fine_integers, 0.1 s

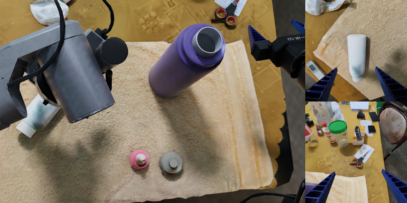R 439 -210 196, 81 15 -57, 17 -98 -1, 103. L 312 236 116, 15 8 -99, -60 -79 -15, 86. Camera 152 206 862, 18 -21 -96, -4 -98 21
43944,-20961,19600,-27002,-2331,-14100,10340,31168,23584,11556,-28505,9689,-1691,8583

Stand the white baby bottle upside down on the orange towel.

43944,-20961,19600,-27002,-2331,-14100,10340,31321,23700,10696,-28503,9661,-1679,8584
